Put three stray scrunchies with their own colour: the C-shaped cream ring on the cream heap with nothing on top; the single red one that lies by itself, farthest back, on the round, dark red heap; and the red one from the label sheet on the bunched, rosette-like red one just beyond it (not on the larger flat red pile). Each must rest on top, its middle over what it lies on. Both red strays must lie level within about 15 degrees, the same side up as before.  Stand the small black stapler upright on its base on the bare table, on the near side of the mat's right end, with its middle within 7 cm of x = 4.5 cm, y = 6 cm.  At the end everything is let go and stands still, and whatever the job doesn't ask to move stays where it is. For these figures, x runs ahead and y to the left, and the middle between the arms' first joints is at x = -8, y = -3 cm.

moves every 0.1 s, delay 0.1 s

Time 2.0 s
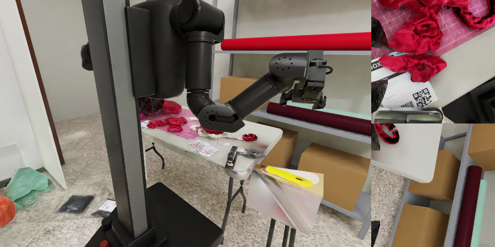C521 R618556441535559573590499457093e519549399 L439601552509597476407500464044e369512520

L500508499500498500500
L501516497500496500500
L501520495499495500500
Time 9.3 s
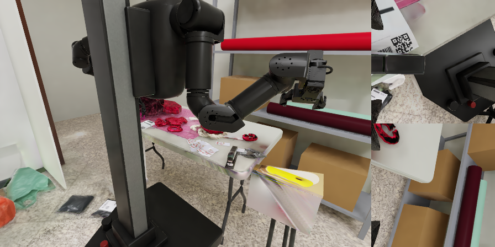C521 R618556441535559573590499457093e519549399 L418608535514591460406500467092e364508508

L502513493
L501508496
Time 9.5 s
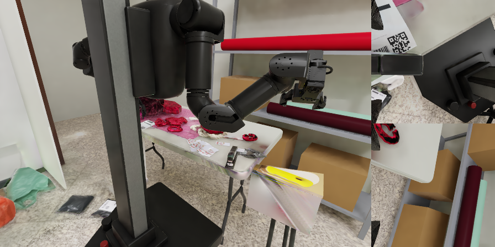C521 R618556441535559573590499457093e519549399 L418610534514591460406500467092e364509508

L501503498
hold
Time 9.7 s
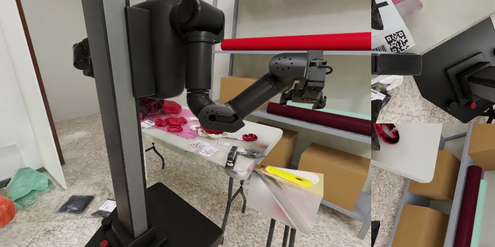C521 R618556441535559573590499457093e519549399 L418611534514590460406500467092e364510508

hold
hold
L500501500500500500460
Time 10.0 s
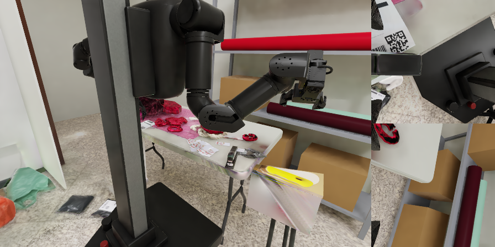C521 R618556441535559573590499457093e519549399 L419611534514590460406500467092e364510508

L500501500500500500460
L500500500500500500460
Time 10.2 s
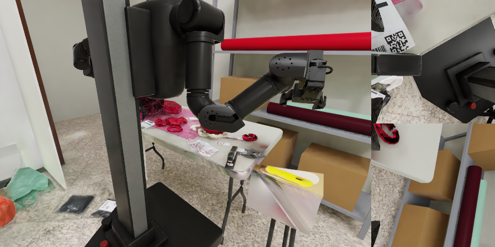C521 R618556441535559573590499457093e519549399 L419611534514590460406500467071e364510508

L500500500500500500460
L500500500500500500460
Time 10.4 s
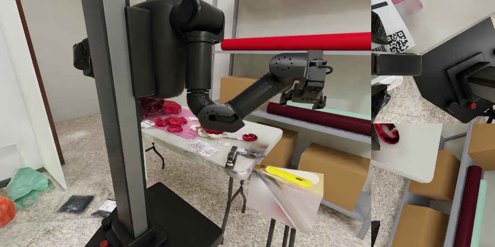C521 R618556441535559573590499457093e519549399 L419611533514590460406500467046e364510508

L500500500500500500465
L500500500500500500479
